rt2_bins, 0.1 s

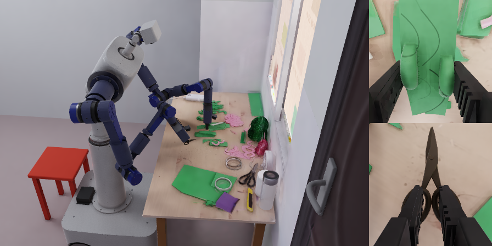R 353 -25 110, 41 24 -88, 50 -87 -1, 12. L 457 158 86, 1 0 -100, 7 -100 0, 34. Camera 504 -1559 1275, -9 82 -56, 99 10 0

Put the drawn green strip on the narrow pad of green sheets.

0 130 107 125 127 128 124 226 127 134 117 128 128 128 165
